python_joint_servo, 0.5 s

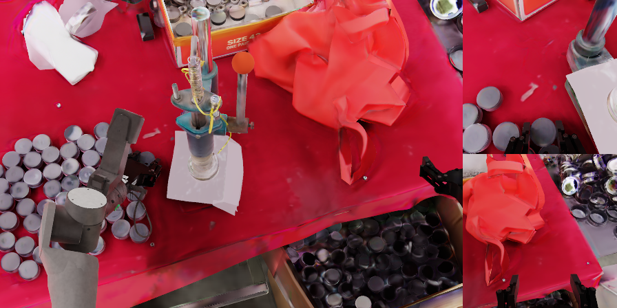R joints -8 13 1 -126 7 61 6, 464 -233 176, 80 12 -58, 15 -99 1, 70. L joints 3 17 -3 -93 2 41 -27, 500 284 15, 70 -23 -68, -31 -95 0, 34. Camera 40 87 1072, 42 3 -91, 8 -100 0
right.servo_j([-0.146, 0.233, 0.020, -2.195, 0.119, 1.060, 0.110])
right.gripper.move(0.070)
left.servo_j([0.047, 0.301, -0.049, -1.622, 0.034, 0.710, -0.478])
left.gripper.move(0.034)

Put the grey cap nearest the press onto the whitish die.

left.servo_j([0.045, 0.311, -0.055, -1.677, 0.032, 0.767, -0.488])
left.gripper.move(0.000)
